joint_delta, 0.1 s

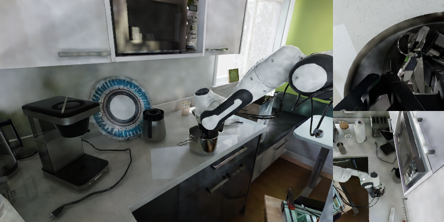R joints -18 13 -13 -121 -23 139 -16, 489 -356 32, -6 -33 -94, -1 94 -33, 41. Camera 323 539 561, 40 -84 -36, -90 -43 0

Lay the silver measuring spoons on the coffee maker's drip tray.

R497493502491506507500501
